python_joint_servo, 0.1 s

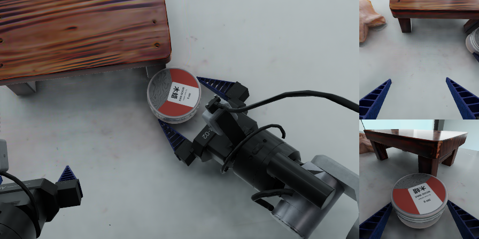R joints -14 -25 45 -80 -15 -5 -85, 407 -4 17, 71 64 -29, 67 -74 1, 102. L joints 19 17 -4 -147 11 83 75, 291 239 120, 59 -4 -80, 1 -100 6, 103. Camera 171 29 857, 23 -3 -97, -13 -99 0
right.servo_j([-0.236, -0.438, 0.780, -1.393, -0.267, -0.084, -1.482])
right.gripper.move(0.102)
left.servo_j([0.324, 0.303, -0.069, -2.569, 0.191, 1.447, 1.304])
left.gripper.move(0.103)

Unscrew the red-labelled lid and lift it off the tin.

right.servo_j([-0.257, -0.418, 0.784, -1.363, -0.268, -0.088, -1.480])
right.gripper.move(0.103)
